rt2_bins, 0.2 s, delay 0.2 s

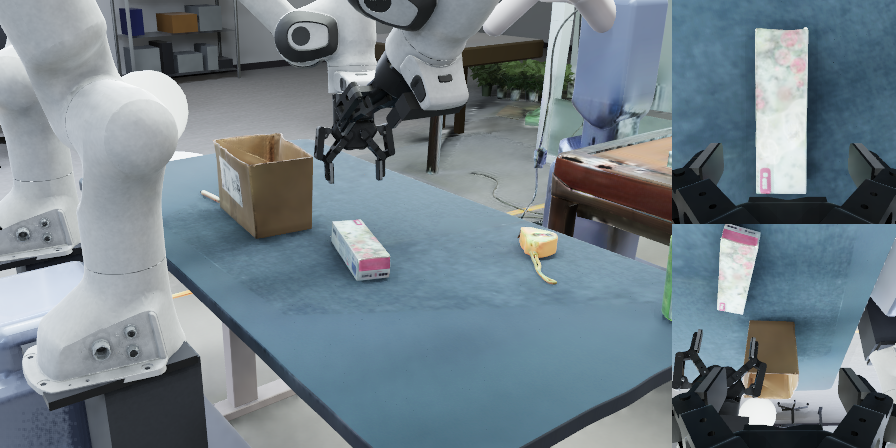R 354 -339 305, 4 71 -70, -100 6 0, 76. L 465 -147 153, -7 -15 -99, -94 34 2, 85. Camera -253 -1166 539, 52 78 -36, 83 -55 -1

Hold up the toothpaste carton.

0 128 128 128 128 128 128 26 124 120 98 128 128 128 0
